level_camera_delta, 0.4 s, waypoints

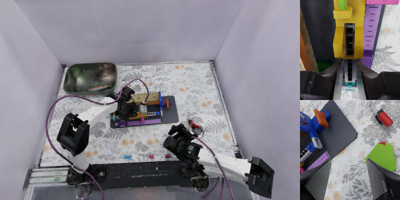R 167 878 292, 19 44 88, 78 47 -40, 68. L -134 908 389, 26 96 8, 12 5 -99, 22. Camera 966, 1 88 48, 100 -1 0

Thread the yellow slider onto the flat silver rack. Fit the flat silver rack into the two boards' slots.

R500500500500500500501 L516499501500502498478
